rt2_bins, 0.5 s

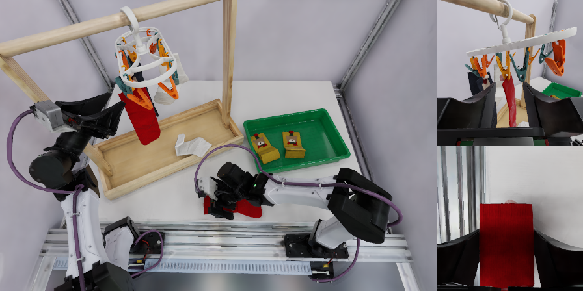R 127 30 43, -4 68 -73, 100 3 -3, 73. L 261 281 434, 75 -50 43, -56 -83 1, 43. Camera -121 8 864, 51 2 -86, 2 -100 -1

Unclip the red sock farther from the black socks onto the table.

0 128 141 115 118 128 128 57 128 128 128 128 128 128 128
